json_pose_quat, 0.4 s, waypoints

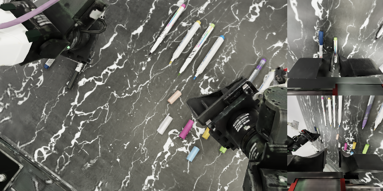R 323 -19 101, 37 61 -70, -1 -76 -65, 38. L 305 246 17, 40 7 -92, 21 -98 1, 9. Camera 178 -4 760, 15 12 -98, 58 -82 -2
{"right": {"position": [0.323, -0.019, 0.101], "rotation": [0.343, -0.920, 0.068, -0.176], "gripper": 0.038}, "left": {"position": [0.305, 0.246, 0.017], "rotation": [0.016, -0.973, -0.104, -0.205], "gripper": 0.009}}

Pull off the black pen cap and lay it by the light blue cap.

{"right": {"rotation": [0.340, -0.921, 0.069, -0.176]}, "left": {"position": [0.291, 0.248, 0.037], "rotation": [0.024, -0.977, -0.099, -0.187], "gripper": 0.000}}
